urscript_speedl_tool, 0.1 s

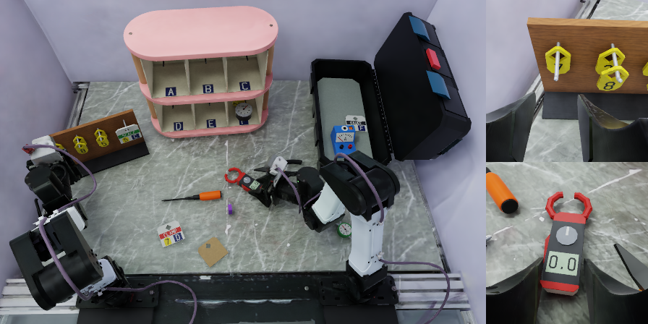R 53 935 487, -85 24 46, 48 0 88, 38. L -482 830 501, -41 20 89, 91 0 42, 41. Camera 961, 2 85 52, 100 -2 0

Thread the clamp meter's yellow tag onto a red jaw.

speedl(in_tool([0.041, -0.044, -0.025, 0.21, -0.13, 0.30]), a=5) # right
rq_move(255) # right
speedl(in_tool([0.000, 0.000, 0.000, 0.00, 0.00, 0.00]), a=5) # left
rq_move(133) # left
